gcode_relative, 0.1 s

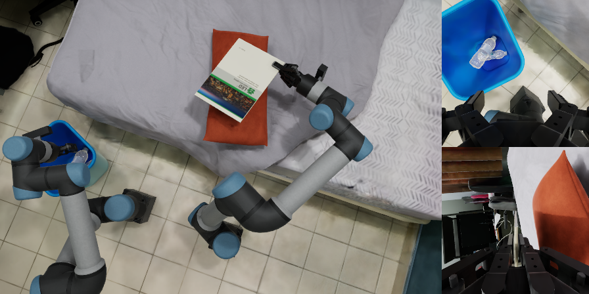R 706 -203 688, 34 92 -18, -13 -14 -98, 6. L 149 470 577, 6 2 -100, 63 -77 3, 85. Camera 194 -158 1804, 14 5 -99, 32 -95 0

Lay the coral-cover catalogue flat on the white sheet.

T1 G91 G1 X-0.3 Y-2.3 Z4.3 A-0.2 B-0.1 C-0.8 S0.1
T2 G91 G1 X0.0 Y0.0 Z0.0 A0.0 B0.0 C0.0 S85.0
